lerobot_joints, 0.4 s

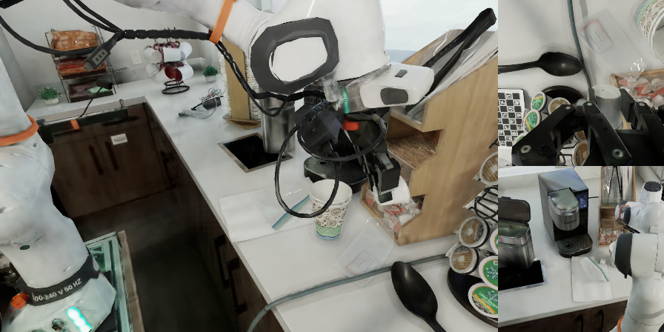R joints -2 2 -24 -123 1 142 -2, 554 -272 189, 25 -13 -96, 43 90 -2, 32. Camera 192 -551 488, 35 80 -49, 89 -45 -10
{"j1.pos": -2.5, "j2.pos": 2.3, "j3.pos": -23.6, "j4.pos": -122.5, "j5.pos": 0.9, "j6.pos": 141.8, "j7.pos": -1.7, "grip.pos": 37}

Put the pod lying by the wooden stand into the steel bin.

{"j1.pos": 0.9, "j2.pos": -16.0, "j3.pos": -13.2, "j4.pos": -135.4, "j5.pos": -11.0, "j6.pos": 137.2, "j7.pos": 19.7, "grip.pos": 0}
